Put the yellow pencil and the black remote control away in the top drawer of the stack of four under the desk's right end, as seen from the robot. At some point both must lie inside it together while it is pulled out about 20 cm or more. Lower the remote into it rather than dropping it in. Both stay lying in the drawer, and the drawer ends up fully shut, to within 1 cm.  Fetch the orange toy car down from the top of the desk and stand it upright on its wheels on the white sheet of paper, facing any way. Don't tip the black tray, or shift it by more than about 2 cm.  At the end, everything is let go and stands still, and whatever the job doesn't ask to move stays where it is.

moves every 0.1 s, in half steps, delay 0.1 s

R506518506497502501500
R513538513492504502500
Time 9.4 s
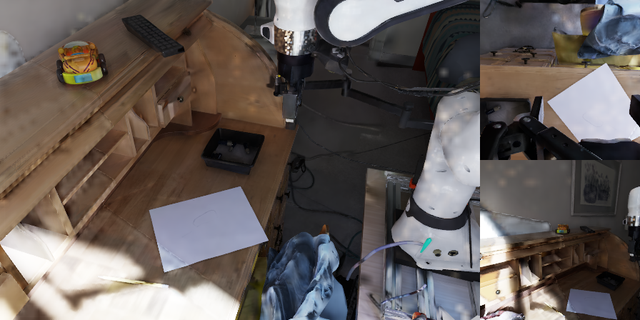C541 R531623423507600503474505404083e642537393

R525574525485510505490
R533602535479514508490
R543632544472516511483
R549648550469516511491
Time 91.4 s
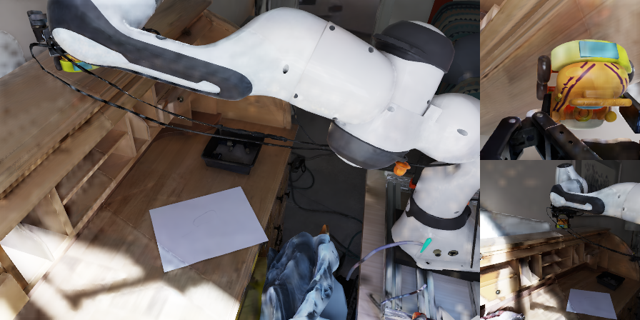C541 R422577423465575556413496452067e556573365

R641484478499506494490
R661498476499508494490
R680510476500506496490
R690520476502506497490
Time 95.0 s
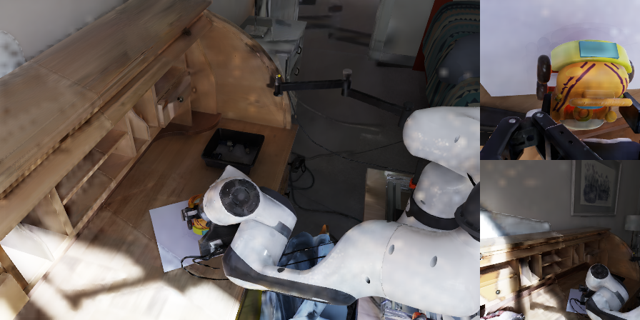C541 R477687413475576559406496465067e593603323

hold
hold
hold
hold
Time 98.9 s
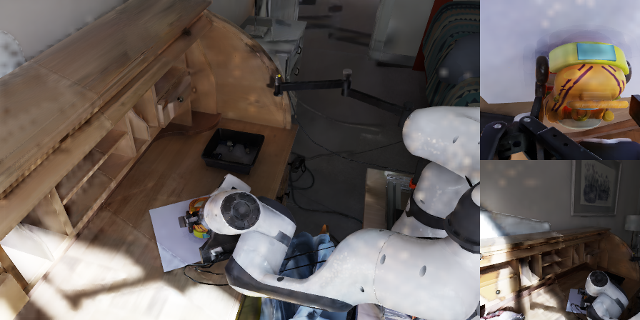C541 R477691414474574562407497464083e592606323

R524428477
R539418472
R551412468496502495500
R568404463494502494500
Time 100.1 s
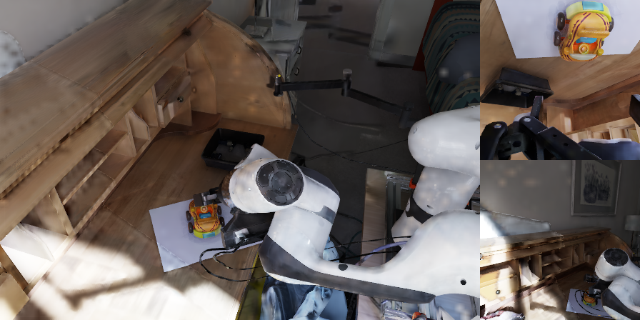C541 R489660403472572564407496464083e618598320

R512510503493502493500
R509510501494502494500
R504506500496500495500
hold
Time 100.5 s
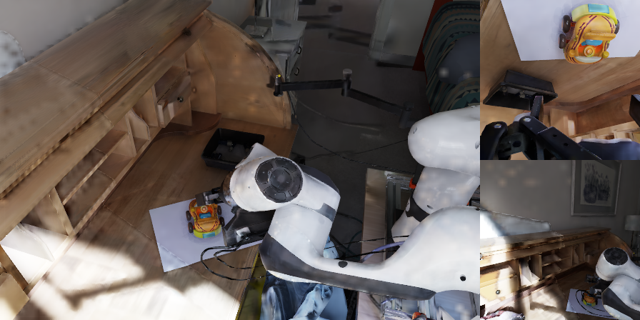C541 R491661403474573563407497465083e618597320

hold
hold
hold
hold
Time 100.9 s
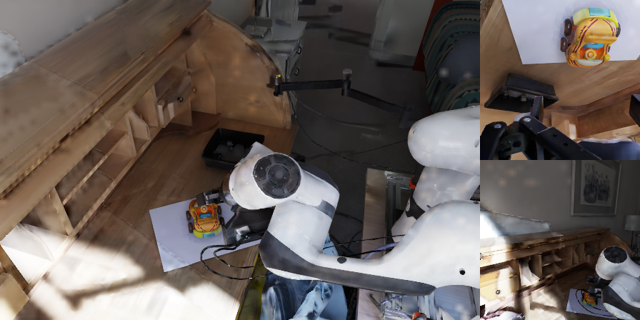C541 R491661403475575562406497465083e617594321

hold
hold
hold
hold
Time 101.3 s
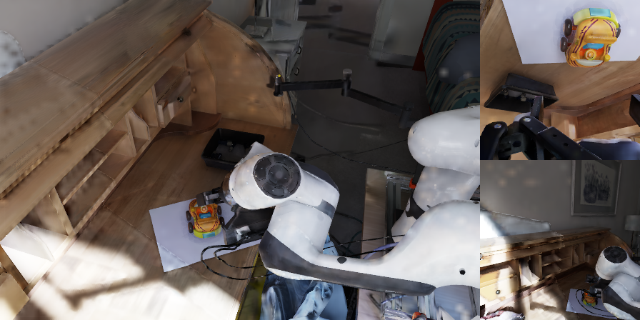C541 R491661403475575562406498465083e617594321

hold
hold
hold
hold
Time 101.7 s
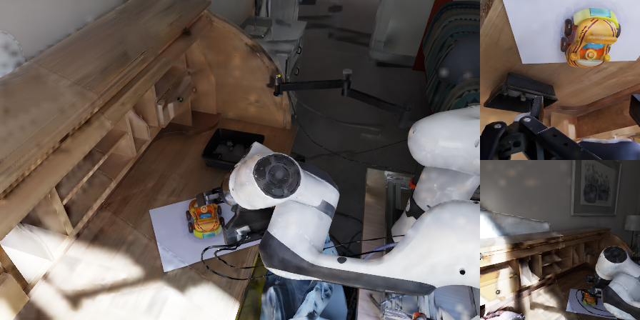C541 R491661403475575562407498464083e617594321

hold
hold
hold
hold
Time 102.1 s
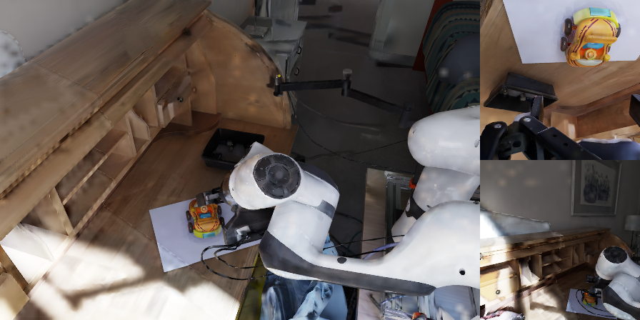C541 R491661403475575562407498464083e617595321

done
